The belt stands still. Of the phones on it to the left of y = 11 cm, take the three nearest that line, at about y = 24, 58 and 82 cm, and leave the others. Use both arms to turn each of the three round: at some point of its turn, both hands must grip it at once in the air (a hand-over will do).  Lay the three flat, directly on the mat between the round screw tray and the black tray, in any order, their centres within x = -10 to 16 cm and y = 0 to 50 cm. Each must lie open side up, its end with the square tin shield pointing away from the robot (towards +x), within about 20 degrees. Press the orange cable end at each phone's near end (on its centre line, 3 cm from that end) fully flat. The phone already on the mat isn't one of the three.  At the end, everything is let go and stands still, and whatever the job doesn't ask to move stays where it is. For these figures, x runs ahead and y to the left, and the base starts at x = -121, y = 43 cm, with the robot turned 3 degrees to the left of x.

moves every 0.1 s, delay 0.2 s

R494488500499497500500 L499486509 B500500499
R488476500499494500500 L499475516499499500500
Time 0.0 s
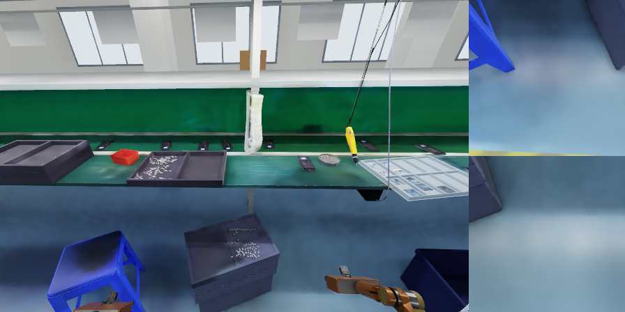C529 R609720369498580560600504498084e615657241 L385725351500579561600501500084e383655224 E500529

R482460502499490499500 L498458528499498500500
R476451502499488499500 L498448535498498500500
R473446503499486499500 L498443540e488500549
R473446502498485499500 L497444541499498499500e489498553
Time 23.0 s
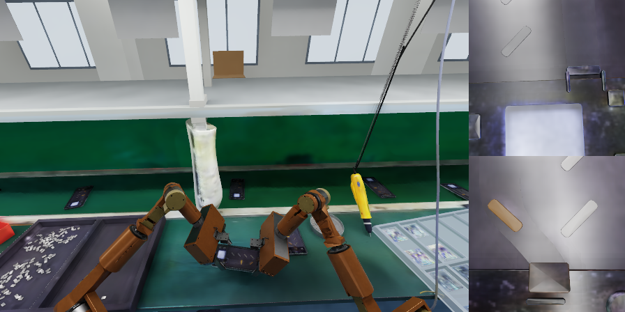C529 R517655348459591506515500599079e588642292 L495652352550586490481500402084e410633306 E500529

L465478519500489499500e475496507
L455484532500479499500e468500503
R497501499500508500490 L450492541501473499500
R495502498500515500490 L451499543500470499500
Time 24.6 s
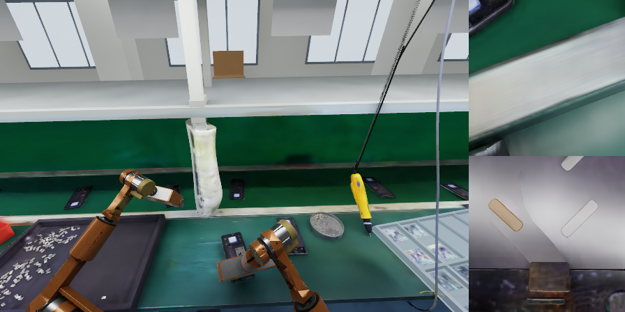C529 R506660344491591541598500521079e566645273 L434647412514583554596501473085e396632308 E500529

R496519498500507500490e507502505 L485509541502470500500
R500513499e514502514 L485511542501470501500
R502505502500500499514 L489521534500482501500
R500501501500500500506 L494529527501494500500
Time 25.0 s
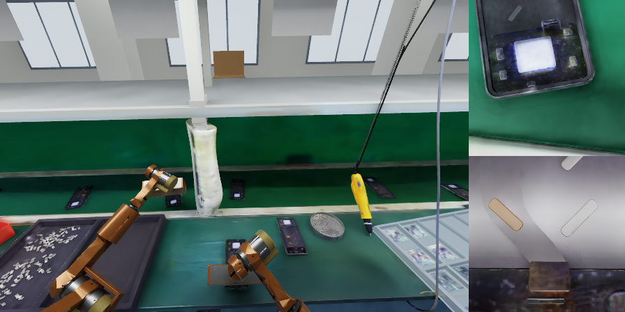C529 R503667342499591542600500503079e564644272 L427651429489582556598500520085e406625315 E500529

R501493501 L495526516
R500487500e504495518 L496517508
R500487500500500500460e506495520 L498507504
R501490502500500500460 L499503501
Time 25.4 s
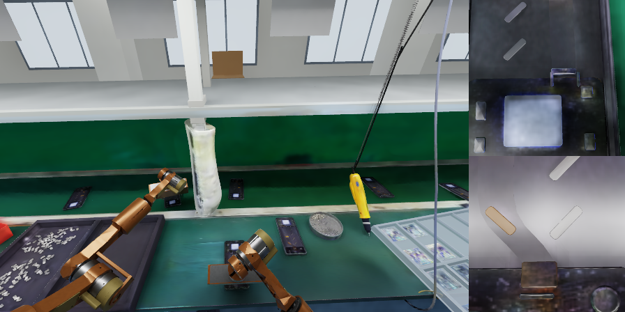C529 R503666343499591543600499503086e566644275 L424661439482582554595501530085e410619320 E500529

R500495501500500500460
R499498500500499500460
R500500500500500500464
R500500500500500500481e503499506
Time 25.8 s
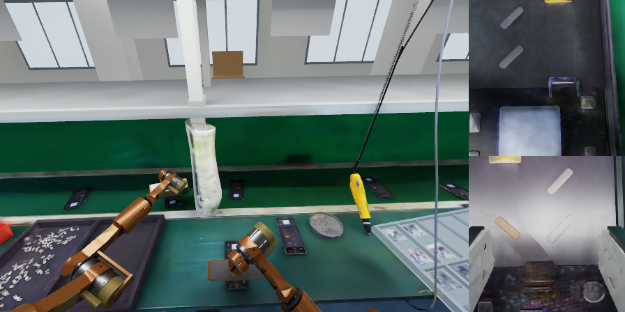C529 R503662343499591543600499503028e567642280 L424662439482582555595501530085e410618321 E500529

Re503499506
hold
hold
hold
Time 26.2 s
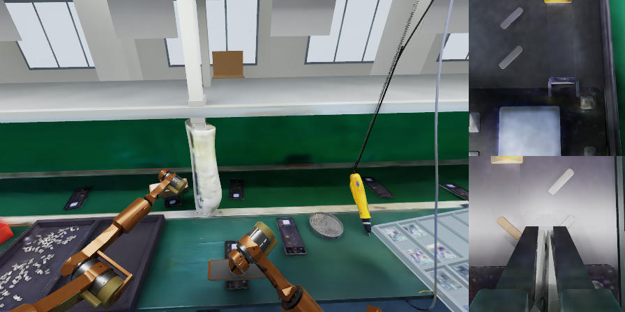C529 R503662343499591542600500503000e568642281 L424662440482582555595500530085e410619321 E500529

hold
L492504498501499495500
L485507497503499491500
L488511497503499491500
L495513498502499492500
Re504499507 L505509501501500496500
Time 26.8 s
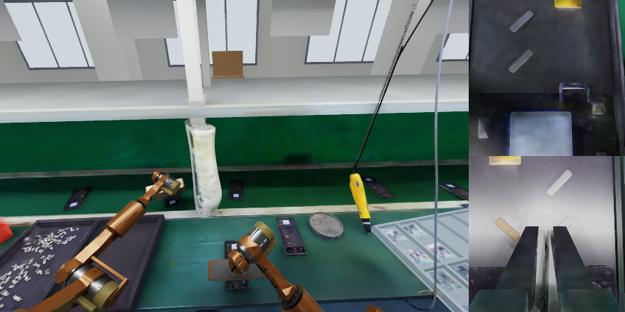C529 R503662343499591542600499503000e568642282 L421663439488581557595492531085e407621319 E500529

Re504498508 L512504504
R498503500 L510504503498500506500
R496506499 L505505501496500512500
R498508499 L503503500497500510500
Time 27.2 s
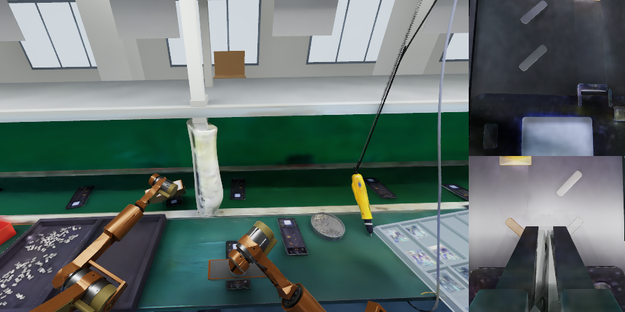C529 R503662343499591543600499503000e569642283 L422666440490581558594489531085e407623318 E500529

R500510499 L502501501498500505500
R500508499 L501502500499500502486
R500504499 L501502499499501501486
R500502499e505499507 L500503499499501500494
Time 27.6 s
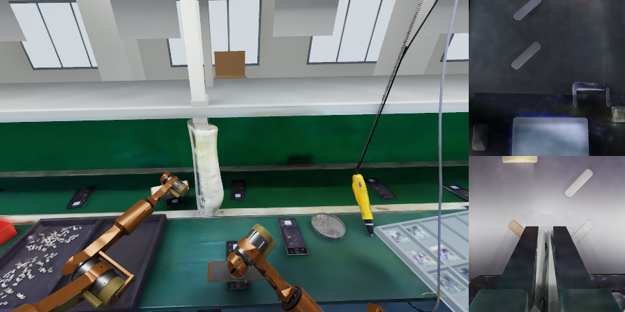C529 R503664344499590543600499503000e569642283 L424666441481581556595500532081e411618321 E500529

R500502499e505499507 L500503499499501500494
L500503499499501501494
L500502499500501501505
L500503499
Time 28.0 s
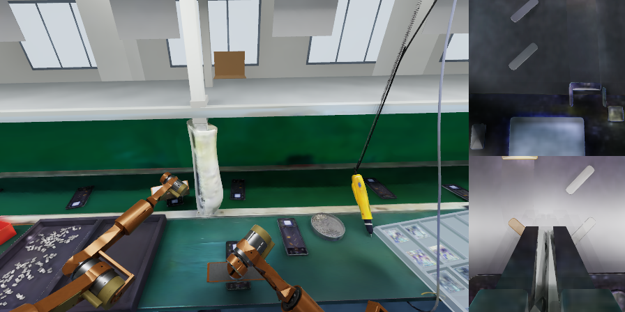C528 R503665344499590543600499503000e570642283 L424666441482581556595500532077e411618321 E500529

R500502499 L500503499
R500502499 L501502499
L501503499
L500503499499500500514
R501502499 L500503499499500500509
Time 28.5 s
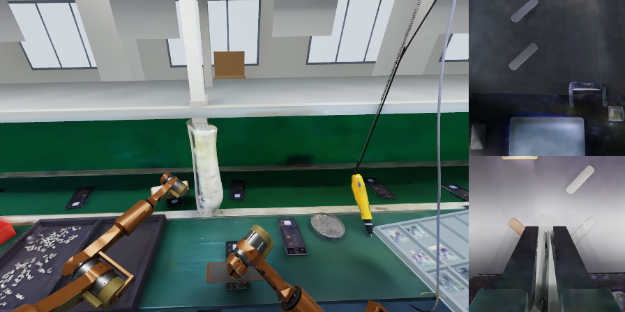C528 R502665344499590543600499503000e570642283 L424666441481581556595500532077e411618321 E500529

L500498500
R500502499 L501495499
R500502499 L502492499
L500489499
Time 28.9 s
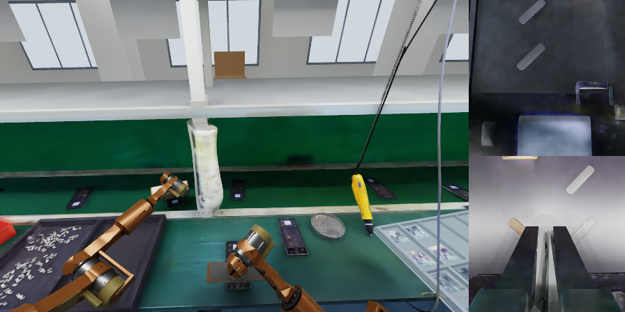C528 R503665344499590543600499503000e570642283 L424666441481581555595500532084e411618321 E500529

R500502499 L500490500
R500502499 L500492500
R500502499 L501497500
R500502499
